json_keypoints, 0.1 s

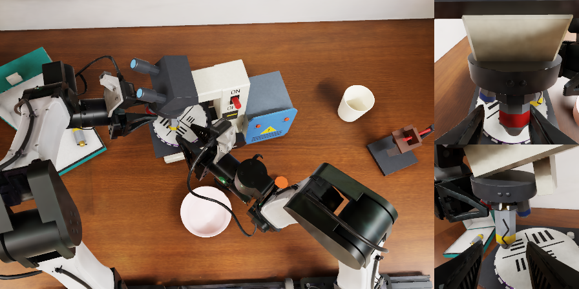R 336 87 163, 71 71 3, 68 -67 -30, 44. L 390 169 187, 23 -91 -35, -97 -24 -1, 43. Camera 24 44 888, 37 -3 -93, -4 -100 1
{"right": {"points": [251.4, 1.8, 159.8, 314.3, 108.0, 173.1, 357.8, 65.5, 153.8]}, "left": {"points": [362.9, 277.8, 228.8, 359.4, 161.1, 186.9, 420.7, 176.2, 187.3]}}

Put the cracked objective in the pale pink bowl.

{"right": {"points": [251.4, 1.7, 159.9, 314.1, 108.1, 173.1, 357.9, 65.3, 153.7]}, "left": {"points": [356.0, 274.8, 233.6, 353.5, 158.5, 190.9, 413.7, 173.7, 191.1]}}
